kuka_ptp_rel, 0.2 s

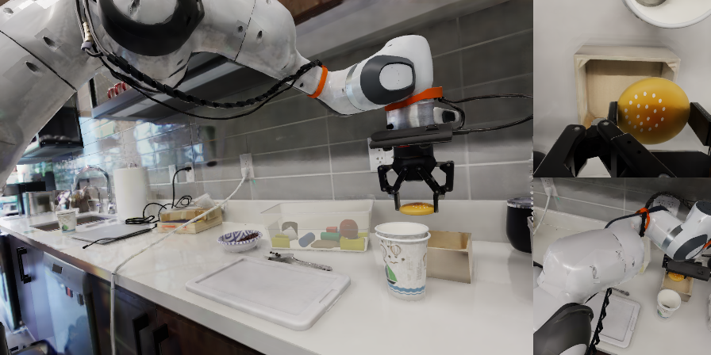R joints -30 42 -5 -69 8 115 -37, 656 -403 140, 9 1 -100, 0 100 1, 68. Camera 11 -502 268, 79 61 -5, 61 -79 -11

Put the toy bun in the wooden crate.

PTP_REL {A1 -0.59, A2 1.56, A3 0.16, A4 0.74, A5 0.29, A6 0.76, A7 -0.80}
GRIP(28.5)
